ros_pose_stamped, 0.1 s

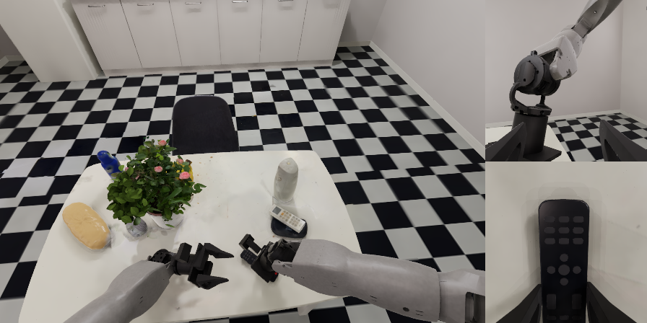R 431 1 22, 20 24 -95, 80 -60 1, 37. L 371 104 185, -17 -92 34, -98 18 -1, 61. Base. Camera 159 59 862, 66 0 -75, 0 -100 0
right_pose: {position: {x: 0.4312, y: 0.0014, z: 0.0222}, orientation: {x: -0.884, y: -0.440, z: -0.144, w: 0.063}}
right_gripper: {position: 0.0374}
left_pose: {position: {x: 0.3713, y: 0.1035, z: 0.1849}, orientation: {x: 0.365, y: -0.444, z: 0.525, w: 0.628}}
left_gripper: {position: 0.0612}
base: {forward: 0.0000, left: 0.0000, turn_left: 0.000}

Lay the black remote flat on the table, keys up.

right_pose: {position: {x: 0.4306, y: 0.0025, z: 0.0224}, orientation: {x: -0.884, y: -0.440, z: -0.144, w: 0.066}}
right_gripper: {position: 0.0560}
left_gripper: {position: 0.0619}
